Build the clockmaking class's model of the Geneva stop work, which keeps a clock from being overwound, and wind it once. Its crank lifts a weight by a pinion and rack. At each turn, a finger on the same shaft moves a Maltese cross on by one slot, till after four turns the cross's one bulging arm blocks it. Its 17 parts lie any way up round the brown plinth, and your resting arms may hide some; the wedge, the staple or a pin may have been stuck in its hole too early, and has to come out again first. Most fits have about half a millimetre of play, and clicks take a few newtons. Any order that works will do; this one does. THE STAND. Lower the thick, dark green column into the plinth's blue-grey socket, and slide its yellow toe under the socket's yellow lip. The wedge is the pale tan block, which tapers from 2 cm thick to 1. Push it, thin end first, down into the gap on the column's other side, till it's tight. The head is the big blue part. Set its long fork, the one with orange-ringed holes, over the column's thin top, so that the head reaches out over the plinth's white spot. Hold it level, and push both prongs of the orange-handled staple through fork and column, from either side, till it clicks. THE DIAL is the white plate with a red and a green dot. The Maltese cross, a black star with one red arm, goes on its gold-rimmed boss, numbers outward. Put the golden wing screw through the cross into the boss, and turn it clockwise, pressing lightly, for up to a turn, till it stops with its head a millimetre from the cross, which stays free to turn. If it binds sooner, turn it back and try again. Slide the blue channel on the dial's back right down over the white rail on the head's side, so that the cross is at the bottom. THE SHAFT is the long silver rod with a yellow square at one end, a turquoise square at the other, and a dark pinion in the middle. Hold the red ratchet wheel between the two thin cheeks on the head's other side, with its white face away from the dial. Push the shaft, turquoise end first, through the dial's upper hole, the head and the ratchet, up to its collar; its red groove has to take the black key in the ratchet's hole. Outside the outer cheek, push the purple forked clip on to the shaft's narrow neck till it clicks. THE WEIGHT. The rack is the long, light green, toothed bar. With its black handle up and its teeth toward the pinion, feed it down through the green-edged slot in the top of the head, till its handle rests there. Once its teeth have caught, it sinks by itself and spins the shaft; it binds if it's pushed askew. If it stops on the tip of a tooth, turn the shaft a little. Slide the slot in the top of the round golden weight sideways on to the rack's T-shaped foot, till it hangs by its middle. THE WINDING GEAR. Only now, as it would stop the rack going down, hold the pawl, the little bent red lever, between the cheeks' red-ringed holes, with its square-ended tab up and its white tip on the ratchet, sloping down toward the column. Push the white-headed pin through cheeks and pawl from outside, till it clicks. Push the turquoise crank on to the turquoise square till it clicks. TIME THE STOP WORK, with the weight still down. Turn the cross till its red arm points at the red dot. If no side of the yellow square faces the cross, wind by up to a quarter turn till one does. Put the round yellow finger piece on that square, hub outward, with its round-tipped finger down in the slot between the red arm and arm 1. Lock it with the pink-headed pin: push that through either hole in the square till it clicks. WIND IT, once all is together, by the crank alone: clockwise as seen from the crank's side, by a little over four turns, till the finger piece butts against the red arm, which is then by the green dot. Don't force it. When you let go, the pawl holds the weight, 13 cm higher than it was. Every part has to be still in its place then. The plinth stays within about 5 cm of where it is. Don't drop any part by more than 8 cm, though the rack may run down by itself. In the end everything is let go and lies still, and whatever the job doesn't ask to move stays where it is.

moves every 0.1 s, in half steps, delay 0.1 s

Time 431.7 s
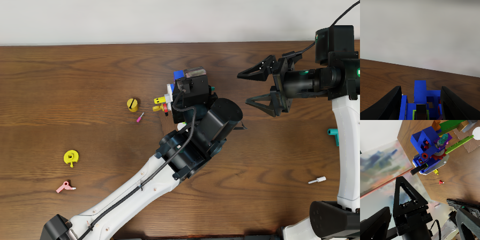C568 R538645327418553519539578450069 L504650334476525594597499525044

L504498492500500500508
L503496487
L506494482
L508490475
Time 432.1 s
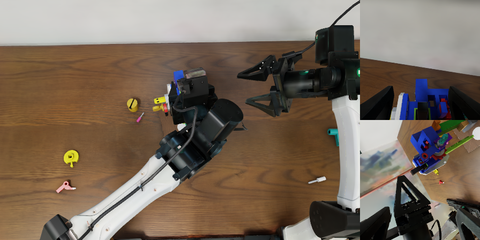C568 R538645327418553519539578450069 L504651333475525593597500526056

L509484467
L508478460
L499476449502500493500
L491474438501502492500
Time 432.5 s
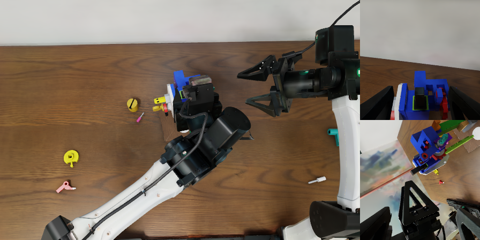C568 R538645327418553519539578450069 L506652329475527593597504524056

L443496459496506485500
L401524483489510480500
L370562495482518484500
L374586497477528491500
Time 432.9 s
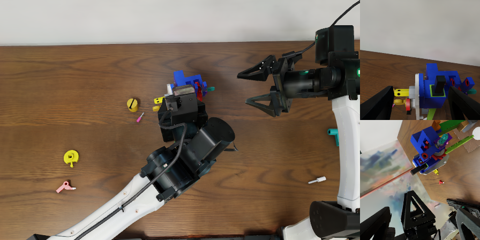C568 R538645327418553519539578450069 L495653324478531592597498524056

L391600483478540495500
L405604469482546497500
L422612458490552498500
L436616454497556500500
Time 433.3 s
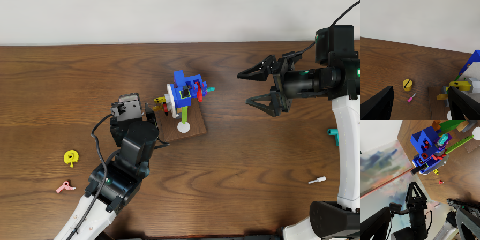C568 R538645327418553519539578450069 L470667322487539591598493517056

L457624463504560505500
L477624475509562508500
L497614500509560511500
L510602515507556512500
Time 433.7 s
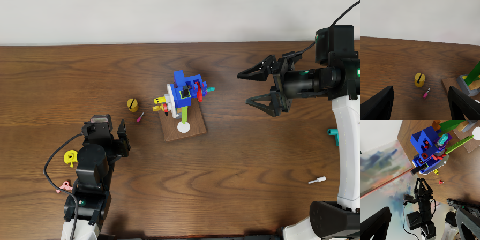C568 R538645327418553519539578450069 L453685320503531595600493499056

L515592534506548511500
L514600540499540508500
L511602542499532506500
L510602544499526506500
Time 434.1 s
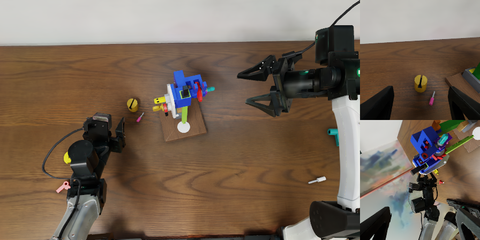C568 R538645327418553519539578450069 L452697329516527595599497484056

L510610544498522504500
L510608546501518504500
L515604550503516503500
L520608546501514504500
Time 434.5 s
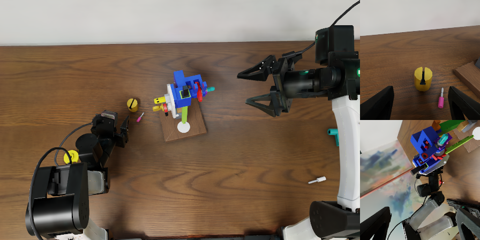C568 R538645327418553519539578450069 L452716339523527594597498477056

L523578538500512503500
L525550531501510502500
L524510517505508503500
L518500506505506503500
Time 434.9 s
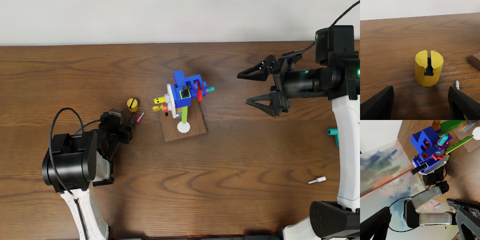C568 R538645327418553519539578450069 L453730346525528593597498474056

L510496497504506502500
L510496497504506502500
L509496495503506503500
L509496495503506503500
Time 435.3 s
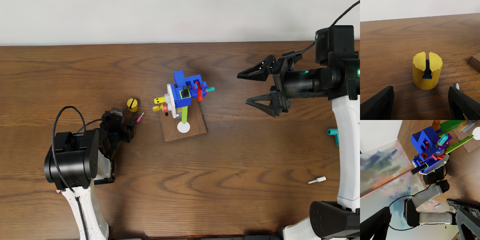C568 R538645327418553519539578450069 L453730347526527593596499474056

L509496495
L509498495
L509498495
L506500495
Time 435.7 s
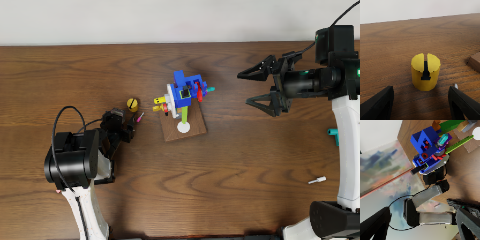C568 R538645327418553519539578450069 L454730347527526593596500472056

L503502495
L502500496
L502502496
hold
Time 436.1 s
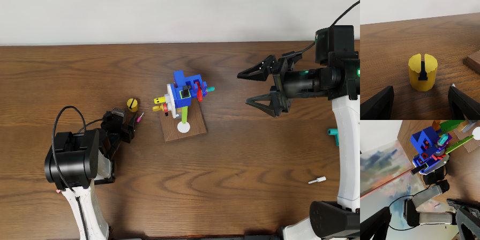C568 R538645327418553519539578450069 L455730347528526592596500471056

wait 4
L498498504
L498498507502498499500
L499498511
L501500514
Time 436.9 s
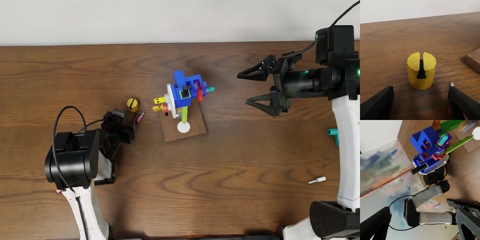C568 R538645327418553519539578450069 L455730346528527592596500471056

L501500517
L499500521
L496502521
L496506521
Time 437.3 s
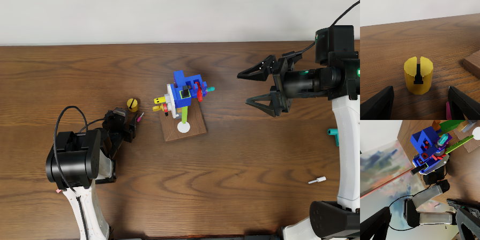C568 R538645327418553519539578450069 L456729347529525592595501470056

L498510520497494497500
L498512520497494497500
L497512518497494497500
L494510521497496497500
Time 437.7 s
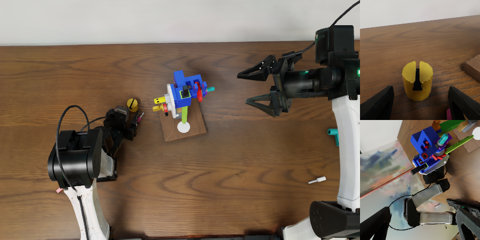C568 R538645327418553519539578450069 L457729349529525593595501470056

L495510522
L496512521
L497514518
L498514517496496498500
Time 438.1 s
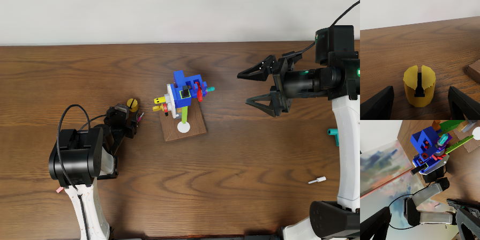C568 R538645327418553519539578450069 L457729351529524593595501470056

L498512520497496497500
L496512521497496497500
L496512521497496497500
L498512520496496498500
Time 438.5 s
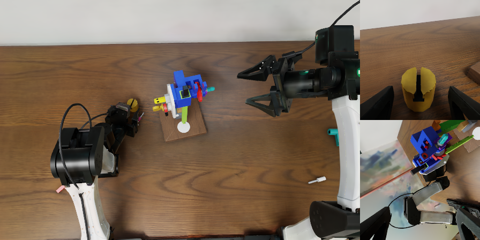C568 R538645327418553519539578450069 L458729353529524593595501470056

L498512520496496498500
L497512518496494498500
L495512519497494497500
L495514519497496497500
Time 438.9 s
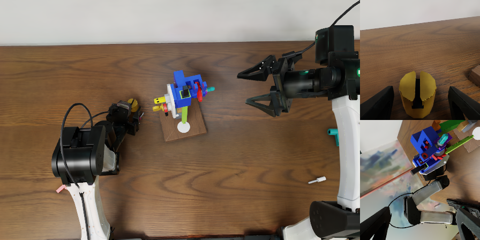C568 R538645327418553519539578450069 L459730354529524593595501470056

L495514519496496498500
L496512521
L497510518
L496510514
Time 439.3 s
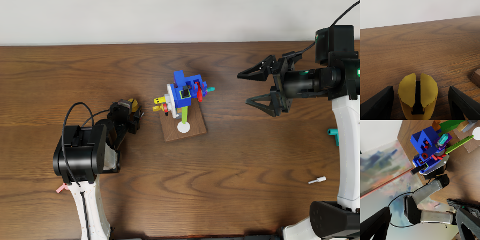C568 R538645327418553519539578450069 L459730356529524593595501470056

L493512511
L493512511
L493510511
L493512511
L495508507
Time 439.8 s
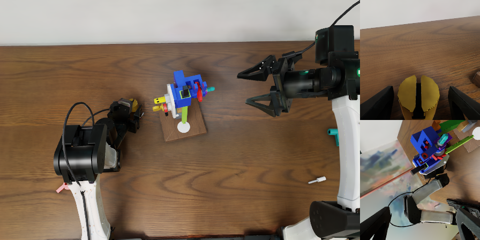C568 R538645327418553519539578450069 L459731357529525593595500470056

L495506504
hold
hold
hold
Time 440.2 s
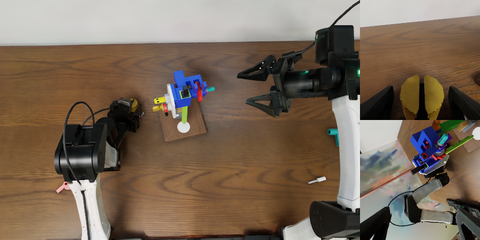C568 R538645327418553519539578450069 L458731357528525593596500471056

hold
hold
L499502498500498500500
hold
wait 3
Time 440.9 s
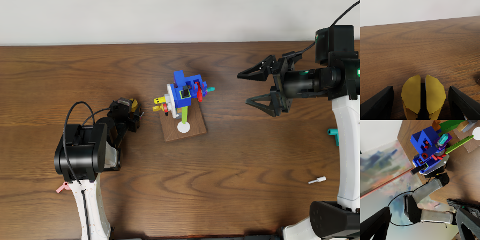C568 R538645327418553519539578450069 L458732357527525593596499472056

hold
L500502497500500500460
L500502497500500500460
L500502497500500500465
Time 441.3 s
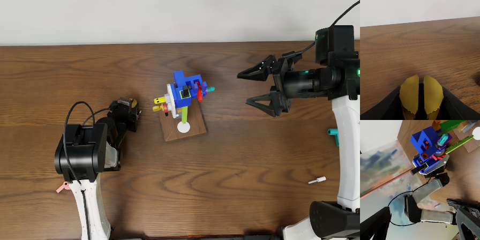C568 R538645327418553519539578450069 L458731357527525593596499472036

L500502497500500500465
L500502497498500501465
L500502497
hold
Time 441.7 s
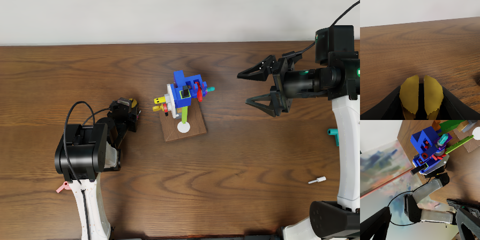C568 R538645327418553519539578450069 L458731357527525593596499472036

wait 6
L500500497
L500494497
L500490497
L502482499
L503474500
L501460502
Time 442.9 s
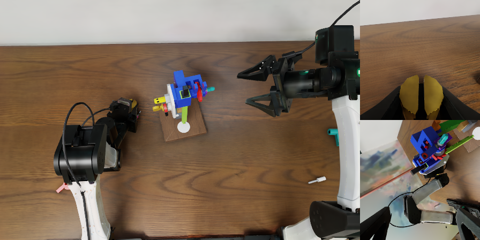C568 R538645327418553519539578450069 L458731357526527593596500473036

L503446503
L504424502509502498490
L505400503513500497490
L510372484516500497490
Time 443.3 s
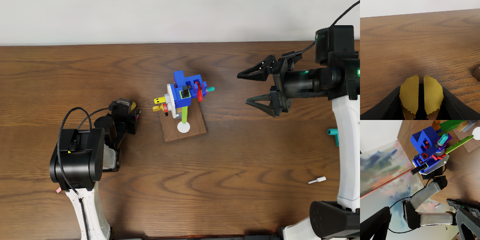C568 R538645327418553519539578450069 L457731354525534591597498474036

L513350466517498496490
L522358433513494494490
L530372411512490493490
L540412395505482491490
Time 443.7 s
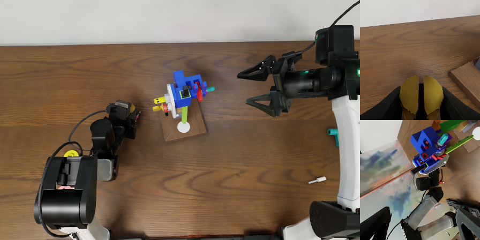C568 R538645327418553519539578450069 L461715340523537590597498476036

L543440392501474489490
L541464415500464490490
L536474440502454490490
L537472472508446491490
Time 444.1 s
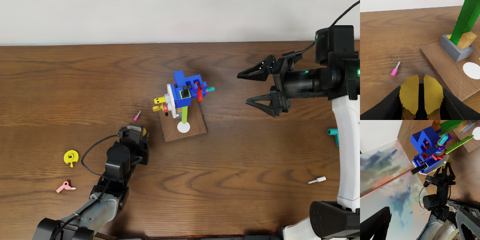C568 R538645327418553519539578450069 L474714319517545588598497482036

L537470488512442493490
L553466511523440494490
L574458530533440493490
L595470544541444493490
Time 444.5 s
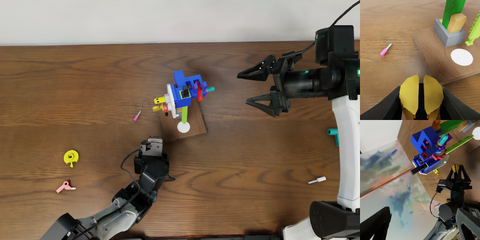C568 R538645327418553519539578450069 L484718314500548588600504497036

L606482548547446488490
L594506555545454486490
L579520559543460483490
L539506561533468486490
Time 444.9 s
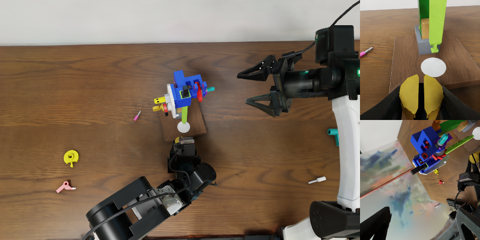C568 R538645327418553519539578450069 L502724320483534593599507515036

L514492558525478487490
L504472543520486484490
L505470537514490486490
L505468537513490484490
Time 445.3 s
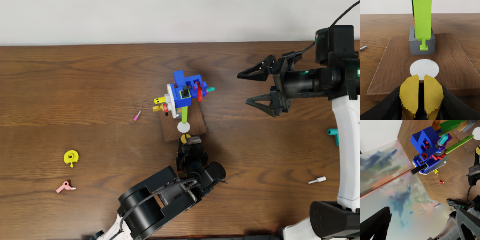C568 R538645327418553519539578450069 L505728323477527594597507522036

L505468537513490484490
L505468537513490484490
L505468537513490484490
L505468537513490484490
L505468537513490484490
L506468539513490484490
L505468537513490484490
L505468537513490484490
L506468539513490484490
L505468537513490484490
L500500500500500500490
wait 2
L504492507503498495490
L505490509505498493490
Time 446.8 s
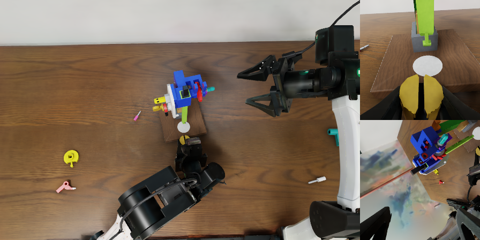C568 R538645327418553519539578450069 L504729322476527593597510522036

L505490509505498493490
L509484505505498493490
L514476501503500495490
L514470501505498493490
L515460506508498488490
L519450513516494479490
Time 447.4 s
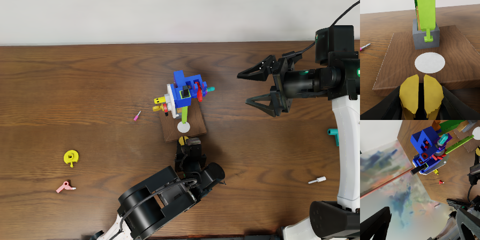C568 R538645327418553519539578450069 L504730322475529593597513522036

L520446518520492474490
L519450520521492472490
L516452520520492474490
L512462524515494480490
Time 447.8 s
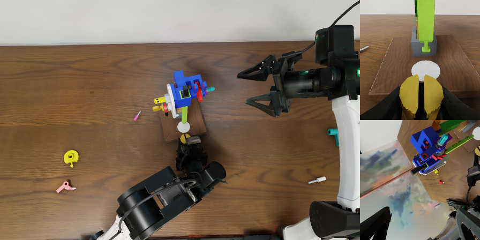C568 R538645327418553519539578450069 L505727323476526594597504524036

L509470526511494486490
L505476525510496490490
L502482527506496492490
L502488527505498496490
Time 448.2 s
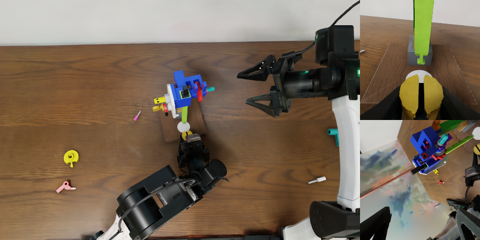C568 R538645327418553519539578450069 L506724325476523594597497525036

L503492526
L505496519
L506498513
L507496512
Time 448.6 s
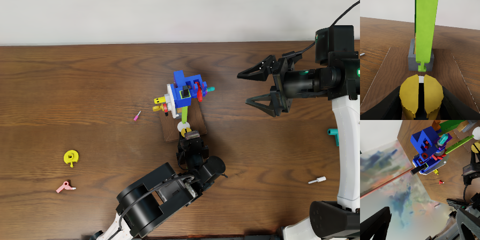C568 R538645327418553519539578450069 L506724327475522594596497526036

L507494512
L507494512
L507494512
L505496509
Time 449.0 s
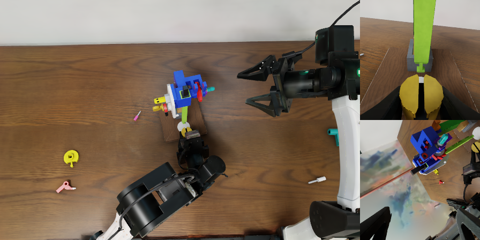C568 R538645327418553519539578450069 L506723328475522594596496526036

L504498505
hold
hold
hold
